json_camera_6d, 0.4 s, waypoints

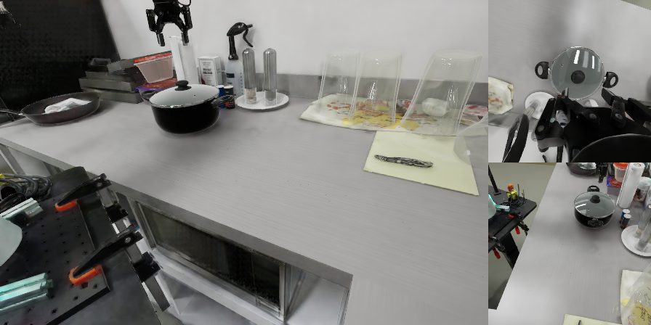R -224 -375 770, 6 86 51, -96 -10 27, 80. Camera 350, -8 -84 -54
{"arm": {"position": [-0.224, -0.375, 0.770], "rotation": [-0.285, 0.506, -0.814, -0.957, -0.099, 0.274], "gripper": 0.080}}

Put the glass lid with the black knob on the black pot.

{"arm": {"position": [-0.223, -0.377, 0.771], "rotation": [-0.285, 0.509, -0.812, -0.957, -0.101, 0.272], "gripper": 0.080}}
